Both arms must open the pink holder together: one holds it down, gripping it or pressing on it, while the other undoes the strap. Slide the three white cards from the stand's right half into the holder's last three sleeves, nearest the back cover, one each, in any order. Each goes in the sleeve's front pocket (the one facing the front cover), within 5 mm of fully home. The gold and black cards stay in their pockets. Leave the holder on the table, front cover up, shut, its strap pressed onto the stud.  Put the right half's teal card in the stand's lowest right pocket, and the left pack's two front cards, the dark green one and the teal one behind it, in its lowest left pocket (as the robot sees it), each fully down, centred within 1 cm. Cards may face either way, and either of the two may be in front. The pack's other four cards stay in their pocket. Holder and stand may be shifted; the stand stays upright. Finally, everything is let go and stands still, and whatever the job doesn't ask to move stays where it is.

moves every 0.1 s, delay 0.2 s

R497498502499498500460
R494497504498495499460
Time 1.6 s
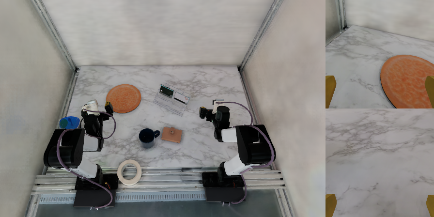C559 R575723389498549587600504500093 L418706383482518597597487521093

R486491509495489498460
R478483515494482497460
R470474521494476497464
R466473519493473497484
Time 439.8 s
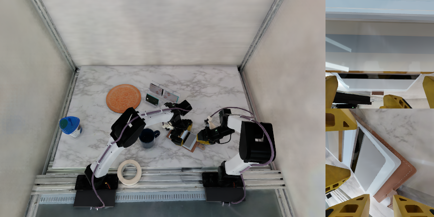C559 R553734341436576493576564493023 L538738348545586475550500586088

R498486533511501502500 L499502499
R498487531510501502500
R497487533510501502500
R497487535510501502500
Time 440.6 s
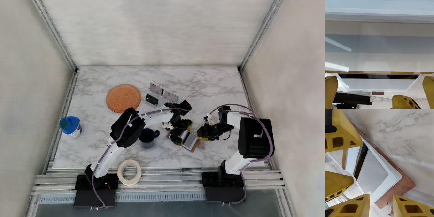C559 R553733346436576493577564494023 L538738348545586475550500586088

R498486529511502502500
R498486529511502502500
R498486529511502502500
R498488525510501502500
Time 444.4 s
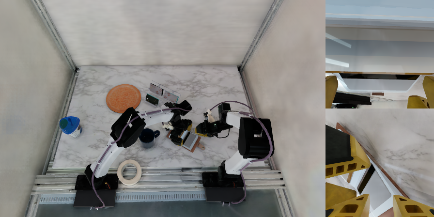C559 R552734353434575503575566500023 L537738347544586474550501587088

R499507500 L500491500
R499507500 L501491501
R499507499 L501492501
R499507499 L501492501
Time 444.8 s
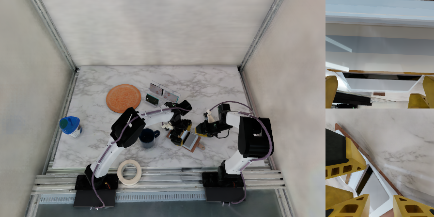C559 R552734353434575503575566500023 L537738347543587474550502587088

R499506499 L501492501
R499504499 L502492501
R499502499 L502494501
L502496501
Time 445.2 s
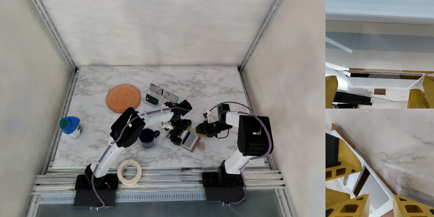C559 R552735353434575502575566499023 L536737347542587474550502587088

L502498501
hold
hold
hold
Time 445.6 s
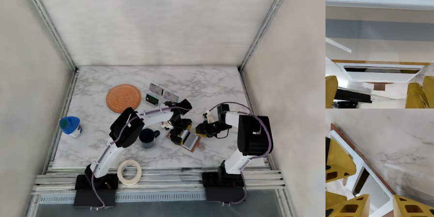C559 R552736353434575502575566499023 L537736347543586474550501587088

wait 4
R500502499 L502501501501501500500
R500503499 L502502501501503500500
R500505499 L502502501501503500500
R500505499 L501505500500504501500
R500504499 L498509498499504502500
R500502500 L497513496498504503500
R500502500 L495517495498504503500
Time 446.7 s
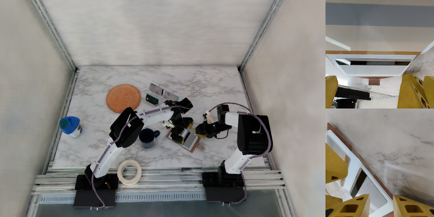C559 R552737353434575502575566499023 L538733349545586476551497586088

R500502500 L495520494497503504500
R500502500 L495522494497503504500
R500502500 L495524494497502504500
R500502500 L495524494496502504500
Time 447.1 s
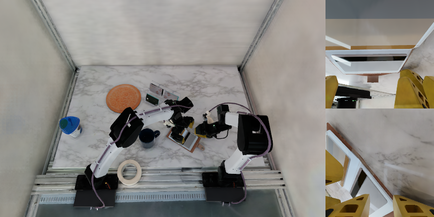C559 R552737353434575502575566499023 L539732349546586476552496585088

L495524494496502504500
L495524494496502504500
R500502500 L495524494496502504500
L495524494496502504500
L495524494496502504500
L495522494497502504500
L496515495497501503500
L498506496
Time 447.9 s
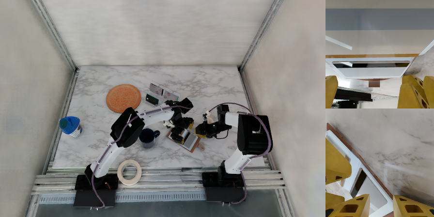C559 R552737353434575502575566499023 L538737349543586475553498585088

R500502500 L499502497
L499502497
L499502497
L499502497
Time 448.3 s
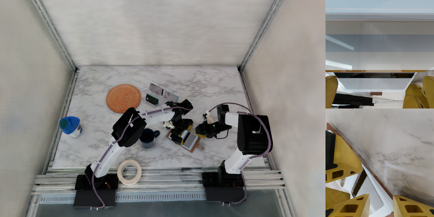C559 R552737353434575502575566499023 L538738348543586474554499584088

L499502498
L498502498
L498502498
L498501498
L498501498
L498501499
R500502500 L498501499
R500502500 L499501499
L499501499
hold
R500496500 L498496499
R500489500 L496491499
R500485500 L496489499
R501481500 L496487499
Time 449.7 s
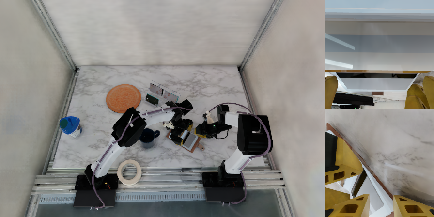C559 R552737353434575502575566499023 L538738348542586473554500584088

R500481500 L497487500
R500483501 L498487501
R499486502 L498487501
R498488501 L498488501
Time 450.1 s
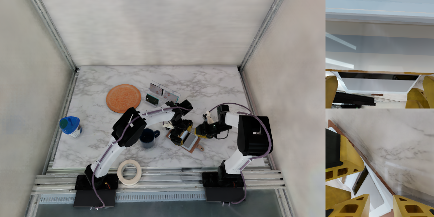C559 R552736351434575501575566498023 L537738347541586472554502584088

R498491500 L499489501
R498493500 L500490501
R499496500 L500492501
R499498500 L501493501
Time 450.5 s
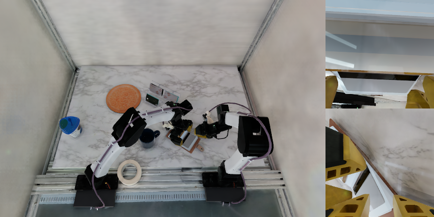C559 R551735351434575501575566498023 L537738347541586471554502584088

R499499500 L501494501
R499500500 L501494501
R499501500 L501494501
R499502500 L501494501
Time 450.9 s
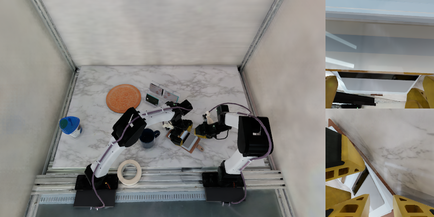C559 R551736351434575502575566499023 L537738347541586471554502584088

L501494501
L501494501
L501494501
L501494501
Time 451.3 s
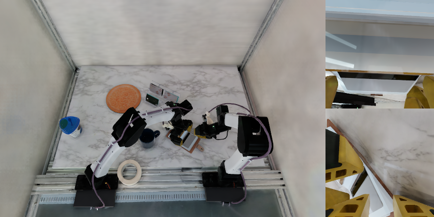C559 R551737351434575502575566499023 L537738347542586472554502584089

L501494501
L501494501
L501494501
L501495501
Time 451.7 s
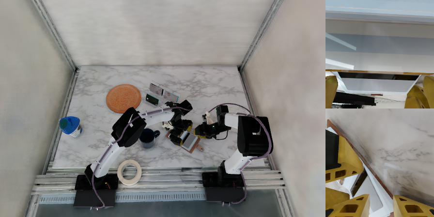C559 R551737351434575502575566499023 L537738347542586472554502584089

L502495501
L502496502
L501497503
L501498503
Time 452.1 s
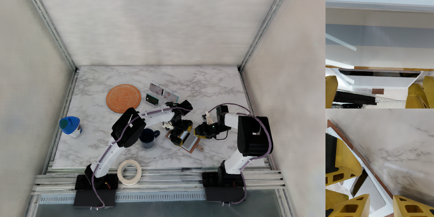C559 R551737351434575502575566499023 L537737346542586472554501584089

L501498503
L501497503
L501498502
L501497502
L501498502
L501498502
L501499502
L501499502
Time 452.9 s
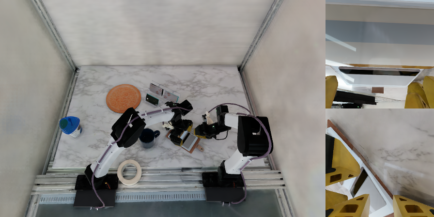C559 R551737351434575502575566499023 L537737347542587472554501584089

L501499501
hold
L502499501
L501499501
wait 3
R504498500
R507497499
R510496500
R512494502
R512492504504498499500
R511490505505498499500
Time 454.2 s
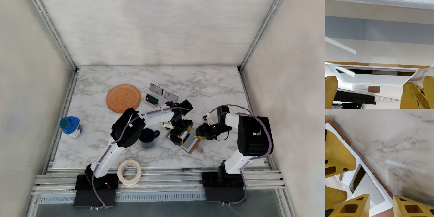C559 R553737349434575499575566495023 L537737347542587473554501584089

R509489508506497499500
R508490510507497499500
R505490511508497499500
R503491511508498499500
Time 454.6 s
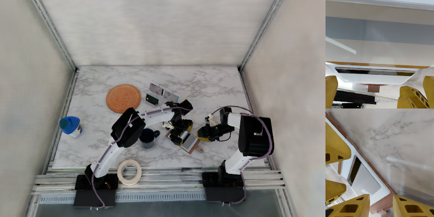C559 R554735347434575497575566493023 L537737347542587473554501584089

R499490510508498498500
R496490510508498499500
R497492509507499499500
R495495508505500499500
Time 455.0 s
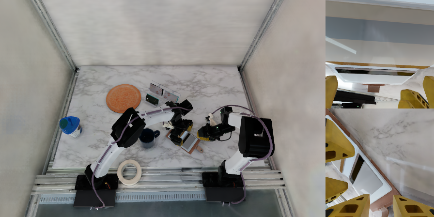C559 R554734347434575498575566495023 L537737347542587473554501584089

R494498508505500499500
R494498508505500499500
R494500509506500499500
R495502510506501499500
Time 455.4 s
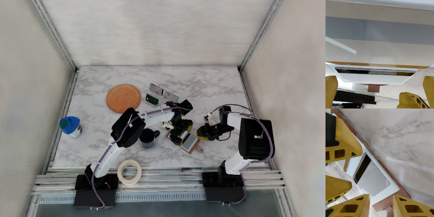C559 R552733347434575497575566496023 L537737347542587473554501584089

R495502511507501499500
R497501512507501499500
R499500512508500499500
R500499512508500499500
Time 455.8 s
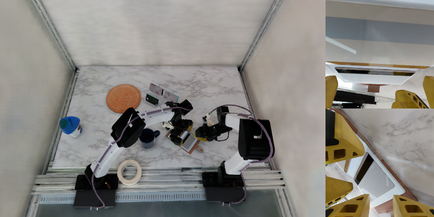C559 R551734346434575496575566495023 L537737347542587473554501584089

R501499511507500499500
R501499511507500499500
R501499511507500499500
R501499509507500499500
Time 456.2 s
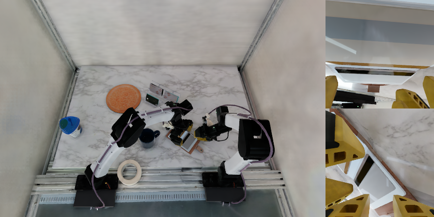C559 R550734347434575497575566495023 L537737347542587473554501584089

R501499507505500499500
R500500504
R500501502
hold
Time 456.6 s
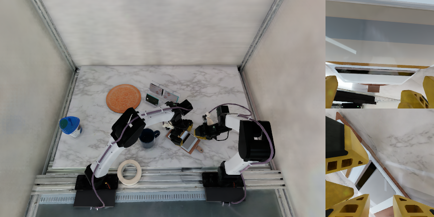C559 R550734349434575502575566499023 L537737347542587473554501584089

hold
R501501499
R501501499
hold
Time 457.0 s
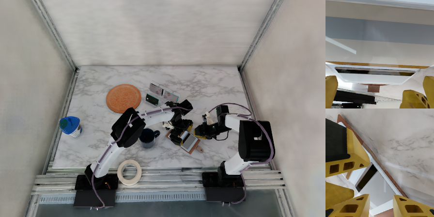C559 R550734349434575502575566499023 L537737347542587473554501584089

hold
R500501496 L500500500500502500500
R500502494 L500500499500503500500
R500502493 L499501498500504500500
R500500496 L496504495499505501500
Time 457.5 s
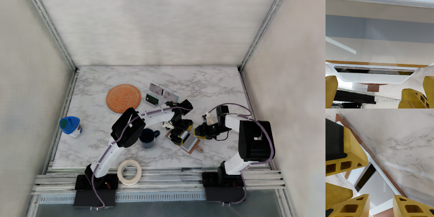C559 R550734348435576501576565498023 L538736347543586473554499584089

R500500500 L494506494499506502500
R500501501 L494506494498506502500
R500503501 L494506494498506502500
R500505501 L494507494498506502500
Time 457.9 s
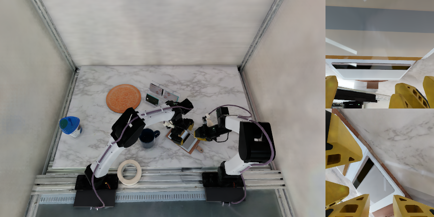C559 R550735347435576501576565498023 L538735347543586473557498582089

R500506501 L494509493497505503500
R500507501 L494510493497504503500
R500506501 L495511493497503503500
R500505500 L494513493496502503500
